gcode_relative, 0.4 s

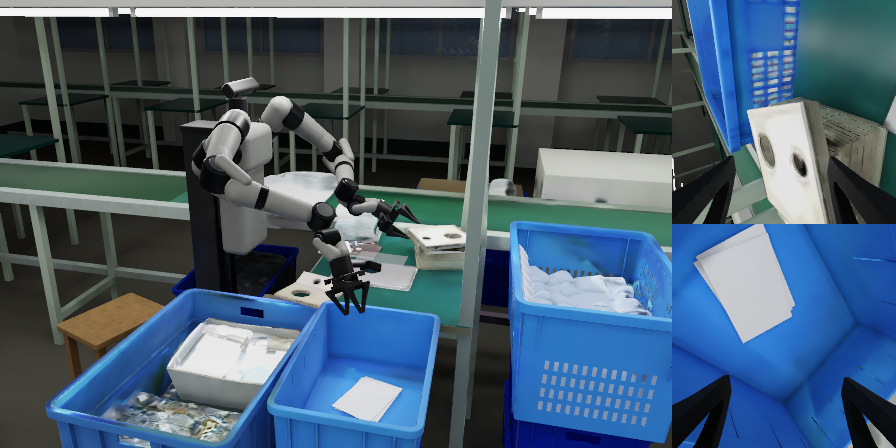R 498 -403 100, 38 -28 -88, 72 -51 47, 70. L 537 83 150, 86 13 -50, -49 -7 -87, 59. Camera 898 -1663 812, -31 89 -34, 94 33 0

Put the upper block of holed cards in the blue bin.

T1 G91 G1 X-0.2 Y0.4 Z8.4 A0.0 B0.0 C0.0 S70.4
T2 G91 G1 X0.0 Y0.0 Z0.0 A-0.1 B0.0 C-0.2 S60.0
